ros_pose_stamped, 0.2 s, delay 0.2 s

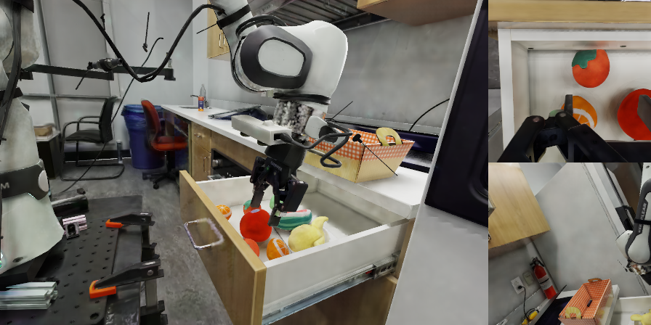R 428 -89 162, -24 5 -97, -8 99 7, 68. Camera 220 -471 388, 37 89 -27, 93 -37 5
pose: {position: {x: 0.4279, y: -0.0890, z: 0.1617}, orientation: {x: 0.046, y: -0.991, z: -0.032, w: 0.122}}
gripper: {position: 0.0676}

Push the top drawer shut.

pose: {position: {x: 0.4015, y: -0.0356, z: 0.2267}, orientation: {x: 0.044, y: -0.995, z: 0.006, w: 0.090}}
gripper: {position: 0.0138}
